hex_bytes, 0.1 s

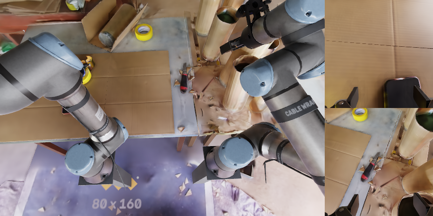R 258 520 521, -19 87 46, 93 0 38, 87. L -445 884 524, 48 87 -10, 7 -16 -99, 88. Camera 928, -1 89 45, 100 1 0

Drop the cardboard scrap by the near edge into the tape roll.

80080080080080080000096E7DB8977C876B7ED000
